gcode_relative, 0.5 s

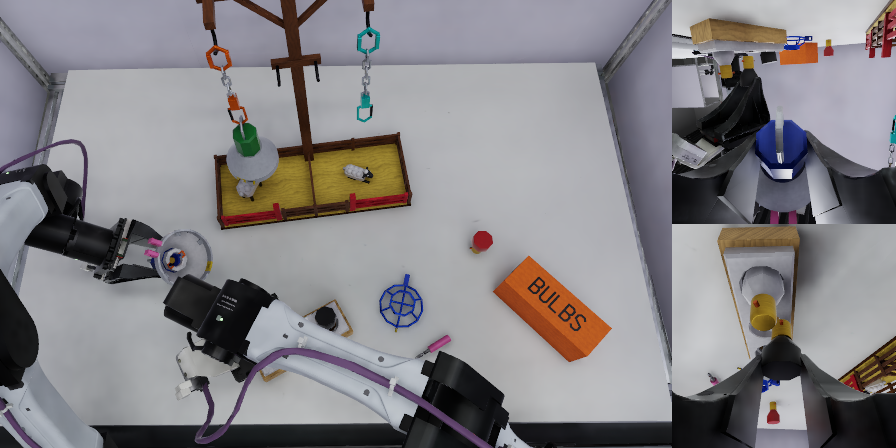R 215 59 98, 7 3 -100, 87 49 8, 32. L 314 237 124, -12 -80 -58, 98 -18 4, 36. Camera 68 -35 899, 37 2 -93, 0 -100 -2

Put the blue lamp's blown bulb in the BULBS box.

T1 G91 G1 X0.2 Y0.2 Z-0.1 A0.2 B-0.2 C0.0 S0.0
T2 G91 G1 X-0.6 Y0.2 Z-0.1 A0.0 B0.0 C0.0 S0.0
